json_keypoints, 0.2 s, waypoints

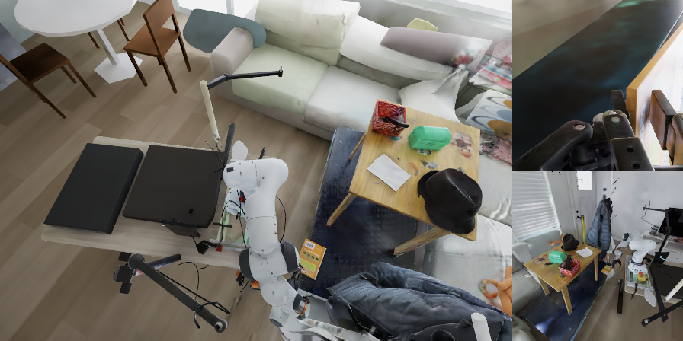R 286 -235 5, 33 83 -46, 17 43 89, 21. Camera 68 -441 1499, -7 47 -88, 99 15 0
{"arm": {"points": [246.3, -333.7, 59.9, 282.2, -243.3, -13.3, 289.2, -225.9, 22.9]}}

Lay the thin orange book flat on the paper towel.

{"arm": {"points": [244.7, -333.3, 60.7, 282.0, -239.0, -4.3, 285.5, -230.4, 13.4]}}
